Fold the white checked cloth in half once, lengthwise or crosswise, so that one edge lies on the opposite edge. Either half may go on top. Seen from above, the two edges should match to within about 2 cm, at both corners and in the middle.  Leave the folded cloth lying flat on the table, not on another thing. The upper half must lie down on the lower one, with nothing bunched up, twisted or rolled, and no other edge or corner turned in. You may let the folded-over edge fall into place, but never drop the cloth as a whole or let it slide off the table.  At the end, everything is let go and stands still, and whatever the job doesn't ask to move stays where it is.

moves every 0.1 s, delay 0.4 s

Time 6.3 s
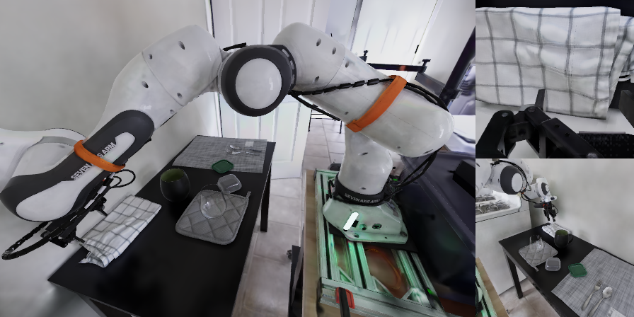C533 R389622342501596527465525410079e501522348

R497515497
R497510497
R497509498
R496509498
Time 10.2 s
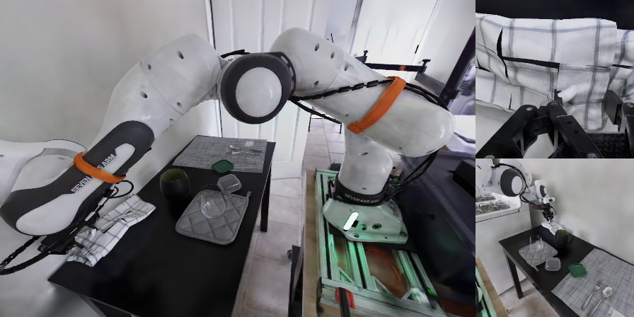C533 R385614332494598521465518408047e502519345

R518457468493500499490
R517468477495500499490
R516475484496500498490
R516483489497501498490
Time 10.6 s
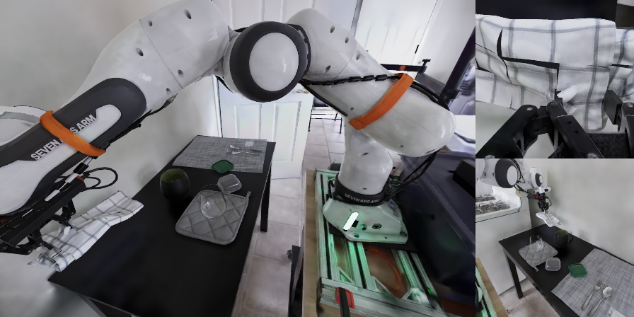C533 R386598320492599514465510407047e505512344

R515487491498501497490
R515489493498501498490
R514489493
R514489493498500498460
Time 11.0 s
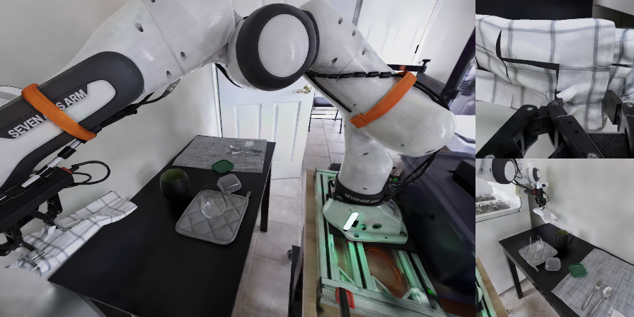C533 R386593317491599511466508406047e506509343

R513488493498500498460
R511488494499500498460
R509491497
R506496499
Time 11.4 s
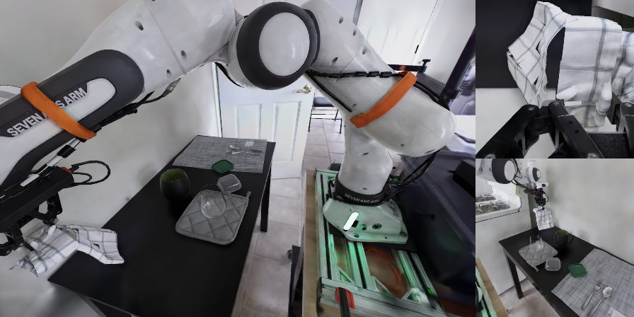C533 R387593316492599511465508407045e507509343

R503501500
R500503501
R499504501
R498502500
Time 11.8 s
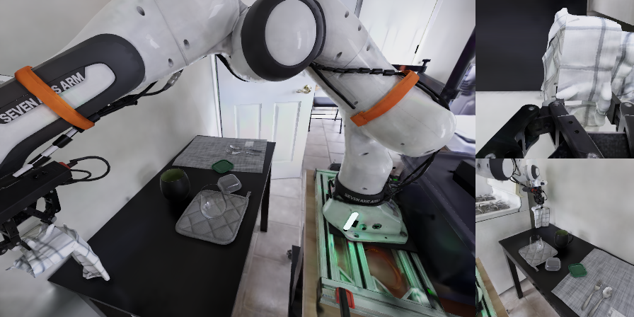C533 R390590315493599510466507406045e508506343

R497501500
R496500500
R496500500
R496500500
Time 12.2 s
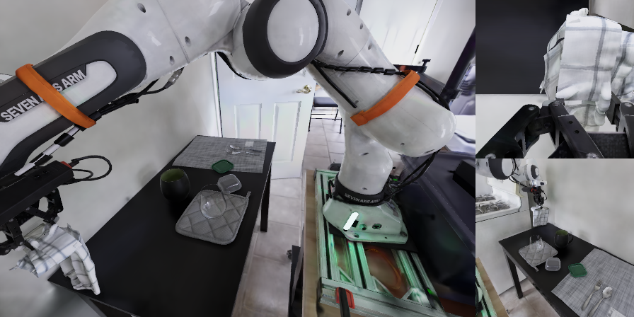C533 R391590315494599510466508406044e508505343

R496500499
R497500499
R497500498
R497501498
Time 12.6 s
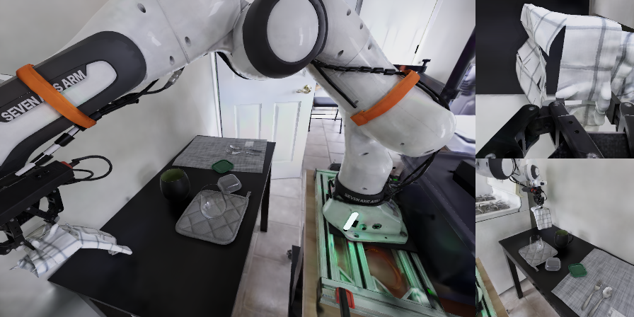C533 R391590315494599510465508407044e508505343

R497501498
R498502499
R498502498
R498502498
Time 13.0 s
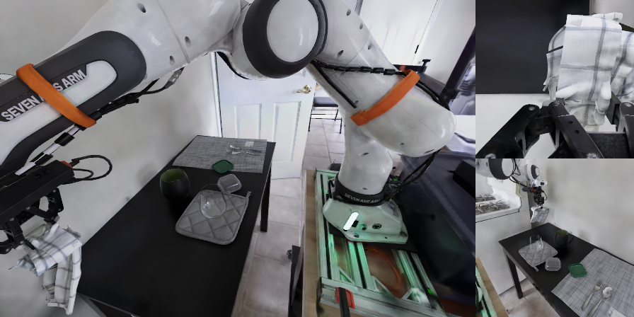C533 R391590315494599510465508407044e508505344

R499501498
hold
hold
hold
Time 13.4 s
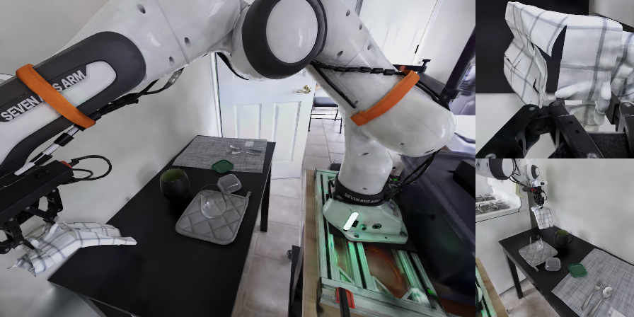C533 R390590315494599510465507407044e508506343

hold
hold
hold
hold
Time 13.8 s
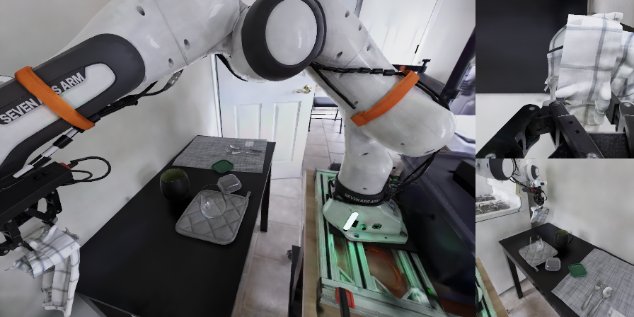C533 R390591315494599510465507406044e508506343

hold
hold
hold
hold
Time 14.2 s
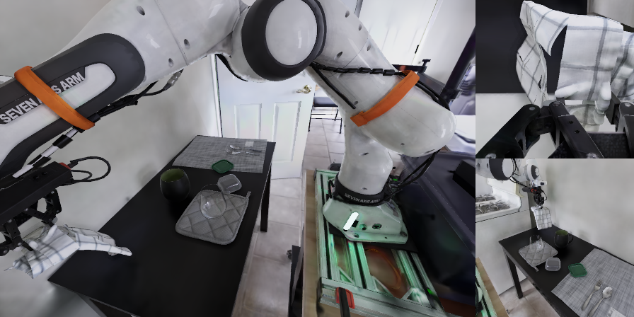C533 R390591315494599510465507406044e508506343

hold
hold
hold
hold
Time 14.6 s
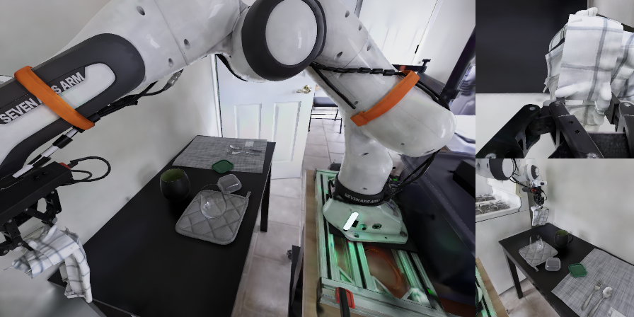C533 R390591315494599510465507406043e508506343

hold
hold
hold
hold
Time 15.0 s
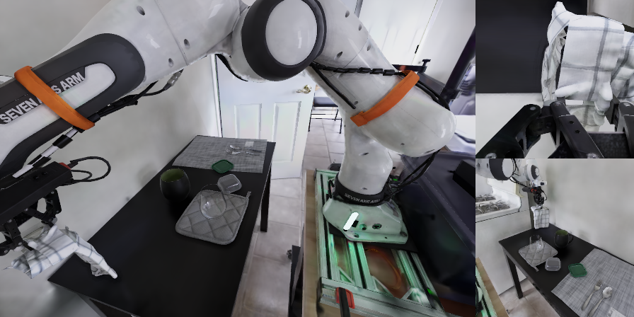C533 R390591315494599510465507406043e508506343

hold
hold
hold
hold
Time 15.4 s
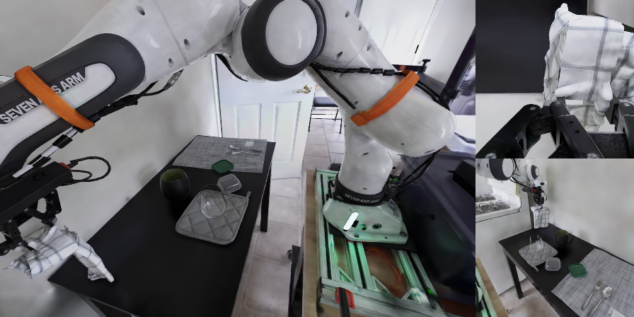C533 R390591315494599510465507406043e508506343

hold
hold
hold
hold
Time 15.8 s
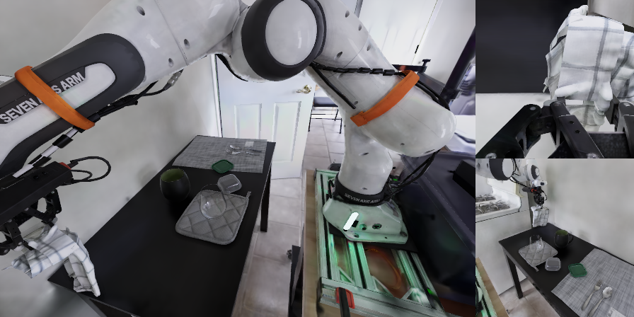C533 R390591315494599510465507406043e508506343

hold
hold
hold
hold
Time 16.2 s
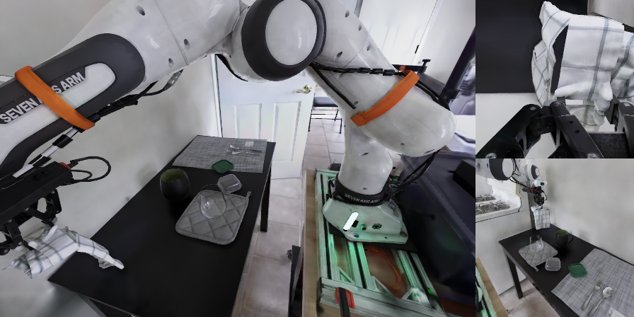C533 R390591315494599510465507406043e508506343

hold
hold
hold
hold
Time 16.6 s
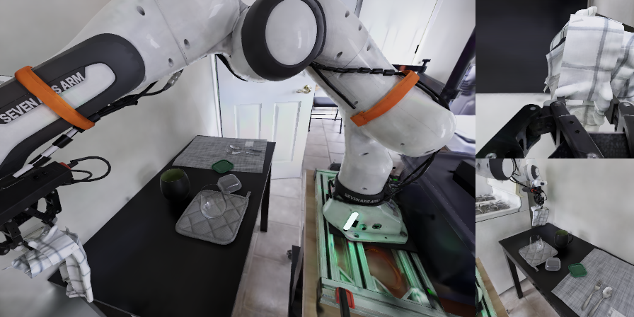C533 R390591315494599510465507406042e508506343

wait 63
R502507506
R504515512
R508521524
R513523535
R513518533
R517517537
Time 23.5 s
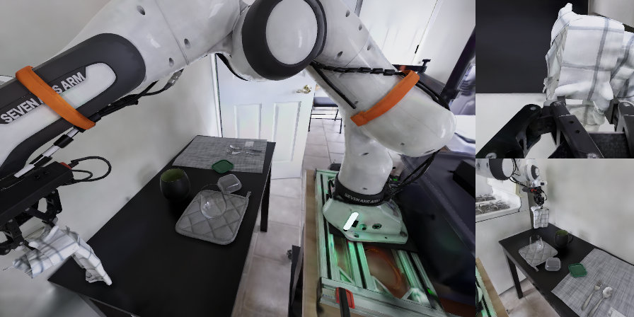C533 R390592315494599510465507406042e508505344

R520511539
R523506542
R520502533
R521501533
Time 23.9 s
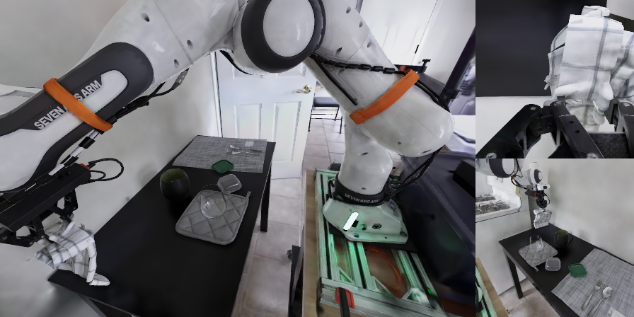C533 R392598326493599510465507407042e510502349

R522502534
R523505538
R519504529
R519508530
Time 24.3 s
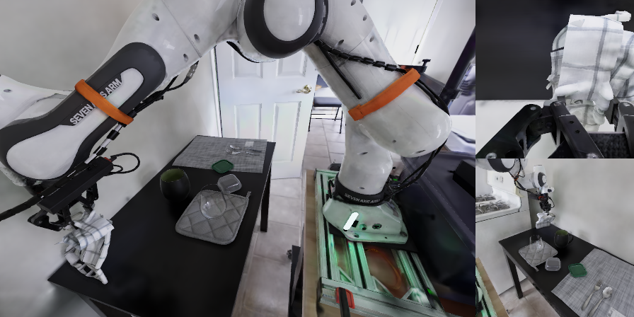C533 R396600338493599511465508407042e512497353

R519511530
R518513528
R519518531
R518522531
